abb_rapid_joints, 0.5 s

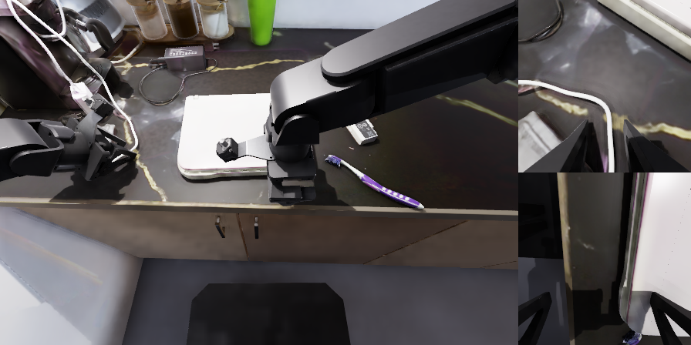R joints -90 18 114 -114 -82 -5 68, 423 -18 43, 0 0 -100, 100 5 0, 100. L joints 69 -75 -102 110 63 1 -24, 504 308 16, 53 -35 -78, -68 -72 -14, 36. Torso joints 60. Base. Camera 218 26 407, 50 0 -86, -1 -100 -1
T_ROB_R: MoveAbsJ [-90.4,17.5,114.3,-113.7,-82.0,-4.9,67.7], vmax, fine, tool0;
T_ROB_R: g_MoveTo 100.0;
T_ROB_L: MoveAbsJ [68.8,-74.8,-101.9,110.4,63.4,1.3,-23.7], vmax, fine, tool0;
T_ROB_L: g_MoveTo 35.6;
Set_torso [60.0];
Set_base [0.0,0.0,0.0];

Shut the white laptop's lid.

T_ROB_R: MoveAbsJ [-90.0,17.8,114.6,-113.5,-81.7,-5.5,67.4], vmax, fine, tool0;
T_ROB_L: MoveAbsJ [72.8,-79.2,-99.7,119.3,66.3,4.6,-32.2], vmax, fine, tool0;
T_ROB_L: g_MoveTo 36.3;
